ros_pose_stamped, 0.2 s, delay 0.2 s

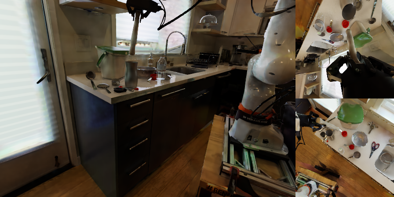R 655 -36 400, 50 -58 -64, 82 55 15, 32. Camera 139 747 270, 44 -83 -35, -87 -49 6
pose: {position: {x: 0.6548, y: -0.0361, z: 0.3998}, orientation: {x: 0.452, y: 0.785, z: -0.138, w: 0.401}}
gripper: {position: 0.0321}

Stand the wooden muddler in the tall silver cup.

pose: {position: {x: 0.6653, y: -0.0203, z: 0.4090}, orientation: {x: 0.399, y: 0.802, z: -0.178, w: 0.408}}
gripper: {position: 0.0000}
